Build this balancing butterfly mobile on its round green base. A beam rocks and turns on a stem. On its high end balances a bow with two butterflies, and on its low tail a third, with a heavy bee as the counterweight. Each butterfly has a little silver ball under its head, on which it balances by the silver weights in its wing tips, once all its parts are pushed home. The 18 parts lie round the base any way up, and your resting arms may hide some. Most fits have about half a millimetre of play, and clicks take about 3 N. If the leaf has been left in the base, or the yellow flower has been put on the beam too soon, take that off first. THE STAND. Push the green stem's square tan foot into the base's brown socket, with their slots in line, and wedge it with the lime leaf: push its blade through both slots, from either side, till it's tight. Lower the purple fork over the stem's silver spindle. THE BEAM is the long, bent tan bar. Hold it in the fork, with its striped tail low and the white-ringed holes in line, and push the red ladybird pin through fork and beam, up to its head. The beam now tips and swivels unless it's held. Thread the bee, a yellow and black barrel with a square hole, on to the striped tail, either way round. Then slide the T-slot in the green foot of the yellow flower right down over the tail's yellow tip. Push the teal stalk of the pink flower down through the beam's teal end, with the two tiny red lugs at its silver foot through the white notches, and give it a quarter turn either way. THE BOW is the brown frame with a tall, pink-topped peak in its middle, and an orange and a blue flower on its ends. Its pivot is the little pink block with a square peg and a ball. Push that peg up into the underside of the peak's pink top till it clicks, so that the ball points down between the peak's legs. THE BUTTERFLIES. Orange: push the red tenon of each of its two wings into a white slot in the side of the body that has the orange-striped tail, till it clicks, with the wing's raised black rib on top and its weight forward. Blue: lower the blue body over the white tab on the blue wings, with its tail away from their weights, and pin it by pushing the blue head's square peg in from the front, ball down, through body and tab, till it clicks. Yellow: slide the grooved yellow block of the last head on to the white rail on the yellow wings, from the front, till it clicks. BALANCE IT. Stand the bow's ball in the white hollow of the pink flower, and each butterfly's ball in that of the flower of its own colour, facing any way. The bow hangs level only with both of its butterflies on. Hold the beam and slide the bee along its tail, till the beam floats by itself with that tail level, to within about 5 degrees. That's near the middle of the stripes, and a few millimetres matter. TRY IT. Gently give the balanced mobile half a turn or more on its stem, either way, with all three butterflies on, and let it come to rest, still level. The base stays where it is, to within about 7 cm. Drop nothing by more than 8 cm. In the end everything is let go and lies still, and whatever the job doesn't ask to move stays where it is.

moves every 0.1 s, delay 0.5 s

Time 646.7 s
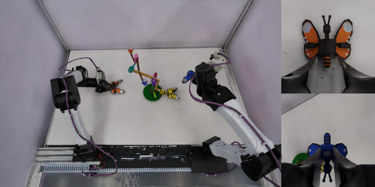C561 R565671374523540588589527464021 L445733394589542519520501402033

L500501500500500499478
L500501500499500499490
L500501500500500499490
L500501500500500499490
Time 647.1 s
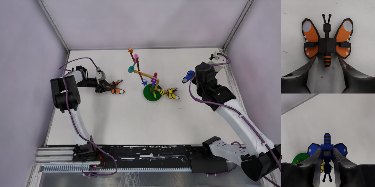C561 R565671374523540588589527464021 L444733394589542519520501402017

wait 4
R496492498499497499490 L500486500499500500490
R493484497498493497490 L500471500
R485476496497490496490 L501457502499496501490
R477472497496487495490 L501447502500493501490
R473476498495486494490 L501441502500491502490
R470486498492486493490 L502441502500490502490
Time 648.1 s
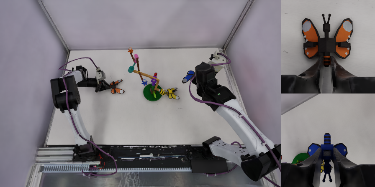C561 R565671374523540588589527464021 L444733394589542519520501402011

R468492498492487492490 L503448503498489502490
R467493498492487492490 L503453504497489502490
R465494498493488492490 L502452506497489502490
R466495499494489492490 L501449509499488502490
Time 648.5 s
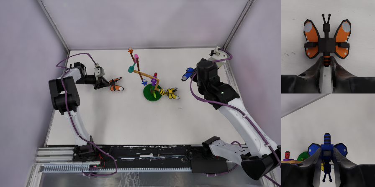C561 R559660373515539591593525474021 L444718396587543524525502403011

R466496499495490493490 L501445510500488503490
R467498500495491493490 L502444509500488503490
R468498500496492493490 L503443510500488503490
R468498501497493492490 L503445508499487502490
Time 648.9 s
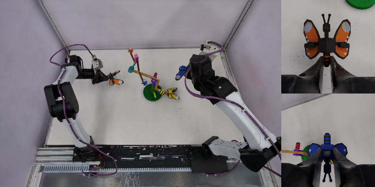C561 R550657373507542590596520483021 L445707396585544529533499405011

R467499501497494492490 L503447506498487502490
R467500501497494492490 L503447505498487502490
R471501501498495493490 L502450505499488502490
R470502501498495493490 L503450505499488503490
